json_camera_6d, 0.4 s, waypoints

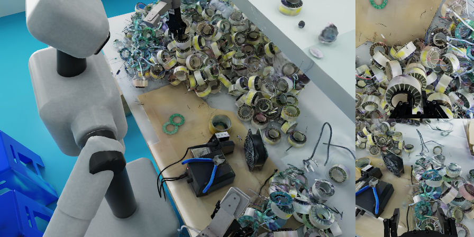R 154 249 762, 56 -12 82, 72 56 -41, 70. L 0 -341 1224, 12 64 76, -78 -41 47, 17. Camera 1018, 0 -60 -80
{"right": {"position": [0.154, 0.249, 0.762], "rotation": [0.404, -0.820, -0.404, 0.720, 0.558, -0.412], "gripper": 0.070}, "left": {"position": [0.000, -0.341, 1.224], "rotation": [-0.618, 0.643, -0.453, -0.778, -0.414, 0.473], "gripper": 0.017}}

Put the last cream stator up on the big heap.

{"right": {"position": [0.154, 0.249, 0.762], "rotation": [0.404, -0.820, -0.404, 0.720, 0.558, -0.412], "gripper": 0.070}, "left": {"position": [0.002, -0.344, 1.258], "rotation": [-0.638, 0.628, -0.445, -0.760, -0.420, 0.496], "gripper": 0.000}}
